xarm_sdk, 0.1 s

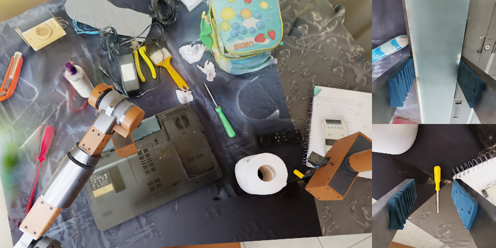R 391 -353 95, -1 0 -100, 73 -68 -1, 42. L 528 159 55, 0 0 -100, -94 -34 0, 45. Camera 336 48 800, 28 -8 -96, -5 -100 7
right.set_servo_cartesian([391.3, -353.1, 95.1, -179.4, 0.2, 47.2])
right.set_gripper_position(408)
left.set_servo_cartesian([527.7, 159.4, 54.7, -179.8, -0.1, -70.2])
left.set_gripper_position(434)

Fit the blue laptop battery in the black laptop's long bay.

right.set_servo_cartesian([389.9, -355.5, 88.8, -179.7, 0.6, 47.6])
right.set_gripper_position(279)
left.set_servo_cartesian([527.1, 159.2, 54.8, -179.7, -0.3, -70.2])
left.set_gripper_position(562)
